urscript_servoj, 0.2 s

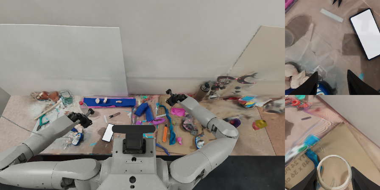R joints -63 -57 90 82 -64 -28 16, 677 -265 96, 42 41 -81, 69 -72 -1, 47. L joints 56 89 -84 -118 61 45 13, 422 393 169, 25 -22 -94, -66 -75 0, 42. Camera -93 -32 1436, 52 0 -85, 2 -100 1
servoj([-1.0962, -0.9902, 1.5721, 1.4338, -1.1110, -0.4942, 0.2722]) # right
rq_move(122) # right
servoj([0.9726, 1.5575, -1.4682, -2.0624, 1.0698, 0.7806, 0.2255]) # left
rq_move(136) # left

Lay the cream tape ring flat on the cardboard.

servoj([-1.0720, -0.9520, 1.5663, 1.3301, -1.0694, -0.4426, 0.3321]) # right
rq_move(138) # right
rq_move(131) # left
